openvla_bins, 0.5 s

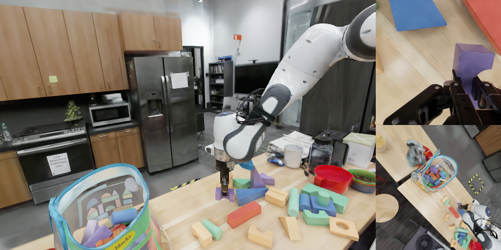R 155 282 766, 6 95 31, -19 31 -93, 17. Camera 585, -7 -96 -28

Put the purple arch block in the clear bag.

84 74 66 138 102 131 2
